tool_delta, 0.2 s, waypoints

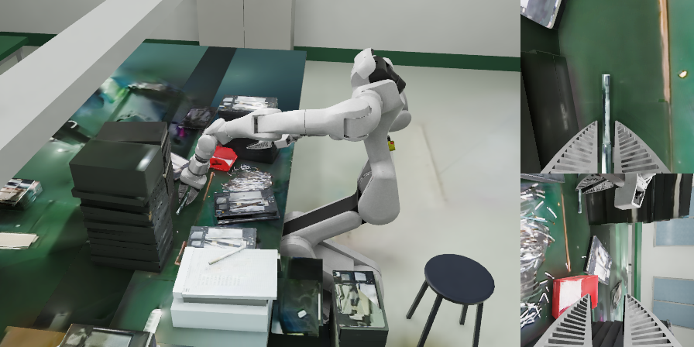R -53 1111 1874, -92 34 20, -33 -94 7, 43. L -317 1275 1662, -37 93 6, 91 38 -18, 19. Camera 1294, 0 56 83, 100 0 0

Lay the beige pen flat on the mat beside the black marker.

R500500500500500500501 L500500500500500500501
